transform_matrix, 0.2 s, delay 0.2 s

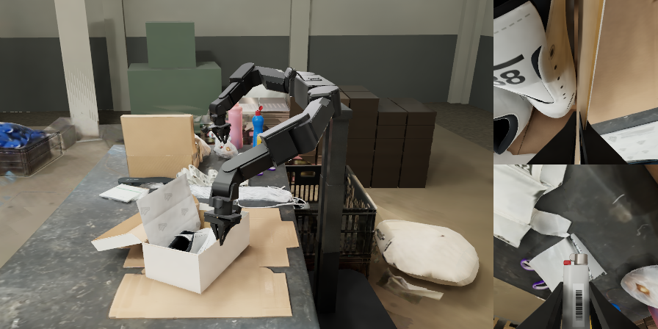R 371 -272 164, -17 -2 -99, 51 -86 -7, 24. L 435 638 116, 12 24 -96, -84 54 3, 3. Camera 484 1844 811, -10 -93 -34, -99 11 0
right matrix: 0.844 0.509 -0.166 0.371 0.514 -0.858 -0.018 -0.272 -0.151 -0.071 -0.986 0.164; gripper: 0.024
left matrix: -0.533 -0.838 0.115 0.435 -0.804 0.544 0.239 0.638 -0.263 0.034 -0.964 0.116; gripper: 0.003

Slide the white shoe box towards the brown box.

right matrix: 0.925 0.375 -0.058 0.423 0.376 -0.927 -0.007 -0.316 -0.056 -0.015 -0.998 0.162; gripper: 0.020
left matrix: -0.568 -0.813 0.128 0.461 -0.787 0.582 0.205 0.569 -0.241 0.016 -0.970 0.113; gripper: 0.000
